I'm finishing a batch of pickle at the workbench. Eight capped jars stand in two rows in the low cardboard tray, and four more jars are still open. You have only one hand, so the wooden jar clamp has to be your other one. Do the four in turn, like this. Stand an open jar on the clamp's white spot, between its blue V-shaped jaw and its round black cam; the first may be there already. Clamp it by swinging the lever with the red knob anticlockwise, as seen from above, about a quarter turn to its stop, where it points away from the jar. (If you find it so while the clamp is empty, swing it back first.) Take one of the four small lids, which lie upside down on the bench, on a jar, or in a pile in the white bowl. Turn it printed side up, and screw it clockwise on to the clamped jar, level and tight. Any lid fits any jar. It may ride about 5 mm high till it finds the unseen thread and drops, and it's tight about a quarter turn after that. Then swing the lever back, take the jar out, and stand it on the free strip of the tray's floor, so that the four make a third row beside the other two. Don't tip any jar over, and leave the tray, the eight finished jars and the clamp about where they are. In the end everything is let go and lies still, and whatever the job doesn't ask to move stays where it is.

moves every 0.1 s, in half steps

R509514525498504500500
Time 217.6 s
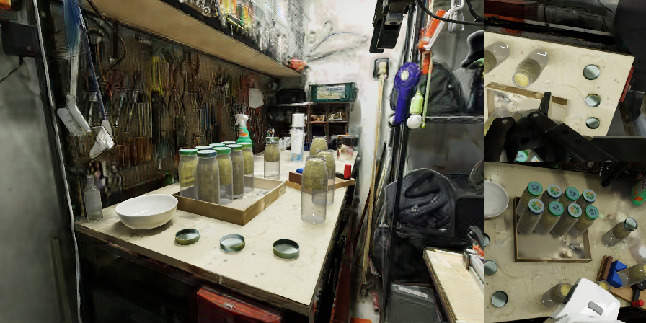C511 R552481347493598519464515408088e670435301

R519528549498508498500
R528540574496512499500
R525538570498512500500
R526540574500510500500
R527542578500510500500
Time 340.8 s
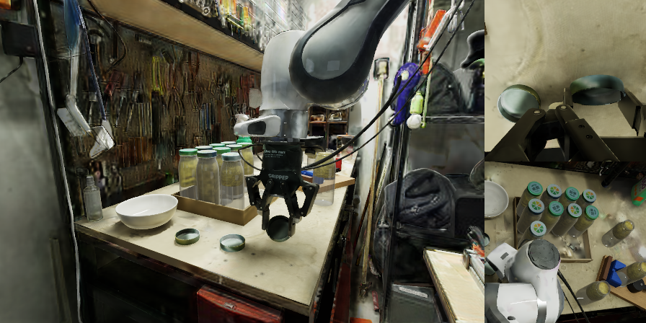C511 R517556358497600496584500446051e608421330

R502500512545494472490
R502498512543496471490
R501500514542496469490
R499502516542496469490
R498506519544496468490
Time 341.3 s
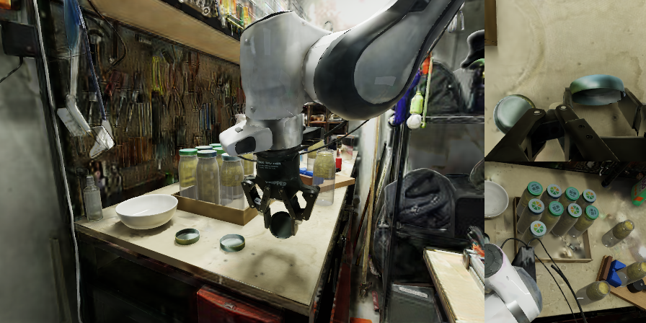C511 R519555359512596525587503450051e606421329

R496508519544498468490
R494510518546498468490
R492510518546498468490
R492512518548498467490
R489518517537498474490
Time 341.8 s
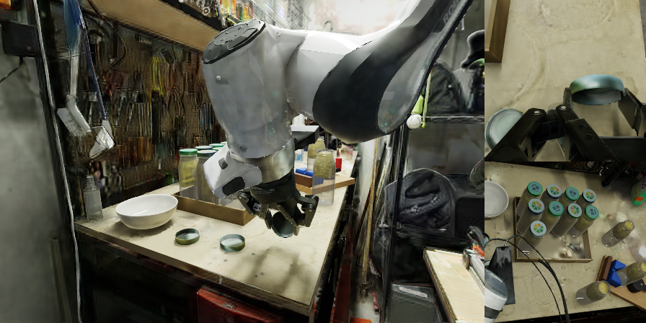C511 R520555360525581552589502454051e596425330

R489524515528500480490
R489526517519500484490
R492524518518502486490
R494524518516502487490
R493522514514500487490
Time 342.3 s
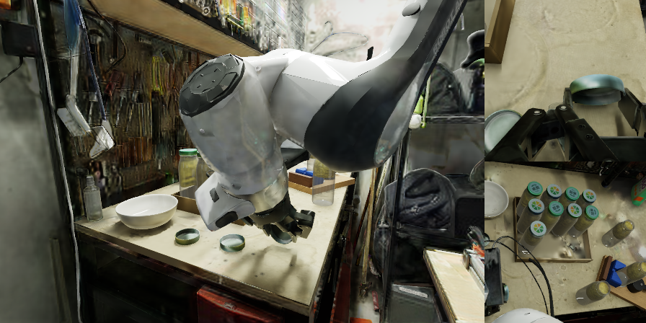C511 R520559361529574560589502454051e588428331

R494516511512500489490
R494510511508500490490
R495506513507502492490
R495502515507502492490
R497502515507502492490
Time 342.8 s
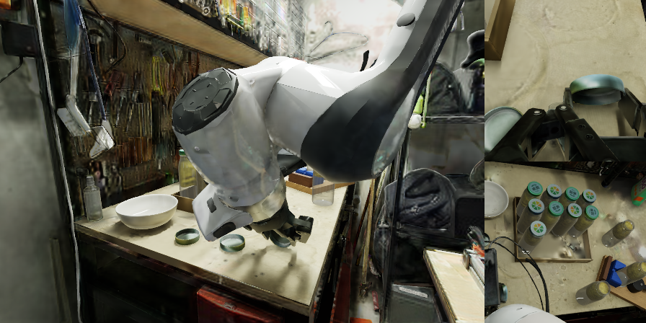C511 R519560361531572562589501455051e585430332

R497502515505502493490
R496506511503500495490
R495506507
R499504504
hold
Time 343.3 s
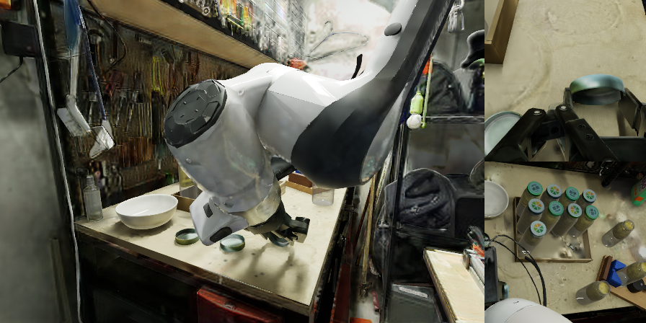C511 R519561362533570564589500454051e583432332

hold
R500496500
R502496500
R502496502
R502496502
R502496502
R502496500
R502496500
R502496500
R502496500500500500537
R502496500500500500537
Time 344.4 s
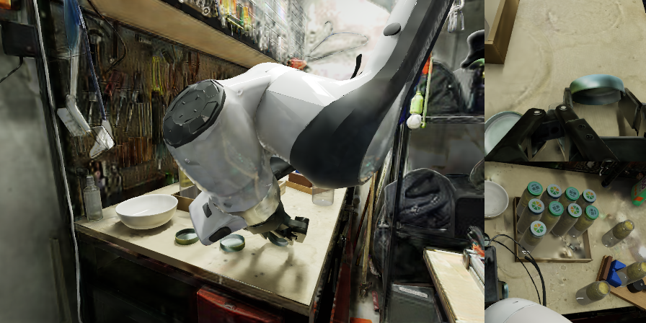C511 R519561362533570564589500454054e583432332

R504496499500500500537
R504498499500500498530
R504478499487500505522
R504460499472500512513
R506454499459500519500
